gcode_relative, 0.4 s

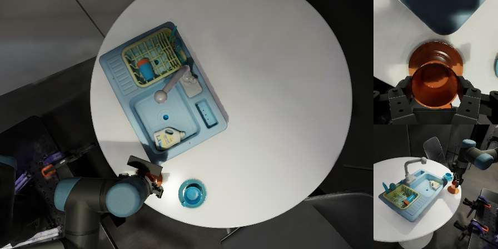R 405 -123 83, 0 0 -100, 60 -80 0, 54. Camera 583 -101 995, 3 6 -100, 84 -54 -1

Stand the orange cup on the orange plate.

G91 G1 X1.2 Y-1.0 Z-22.6 A0.0 B0.0 C0.0 S13.9
